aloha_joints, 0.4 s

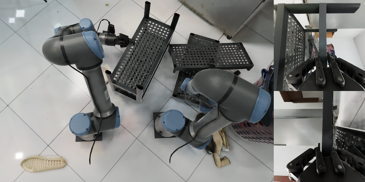R joints -124 -105 -149 -104 251 -92, 367 -535 167, 97 -24 2, 1 -2 -100, 27. L joints -79 -127 -98 -135 19 88, 510 -54 195, -15 -99 0, 0 0 100, 27. Camera -123 -33 1273, 28 -3 -96, -4 -100 1
[-1.383, -2.212, -1.708, -2.351, 0.334, 1.539, 0.31, -2.158, -1.834, -2.608, -1.819, 4.377, -1.598, 0.31]

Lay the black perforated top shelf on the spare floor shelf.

[-1.383, -2.212, -1.708, -2.351, 0.334, 1.539, 0.00, -2.150, -1.915, -2.621, -1.739, 4.385, -1.624, 0.00]
